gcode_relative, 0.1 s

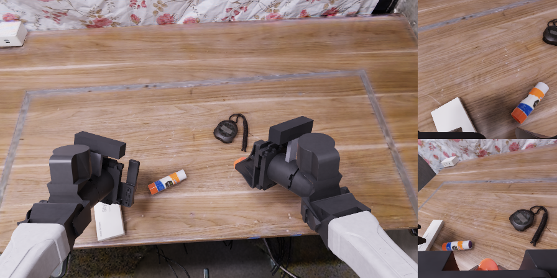R 423 -97 131, 70 57 -44, 43 -82 -37, 24. L 424 187 82, 67 -25 -70, -35 -94 -1, 74. Camera 150 -2 760, 48 -3 -88, -7 -100 0

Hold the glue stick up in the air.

T1 G91 G1 X0.0 Y0.0 Z0.0 A0.0 B0.0 C0.0 S17.5
T2 G91 G1 X1.2 Y-5.9 Z-0.6 A-0.2 B0.0 C-3.8 S74.0
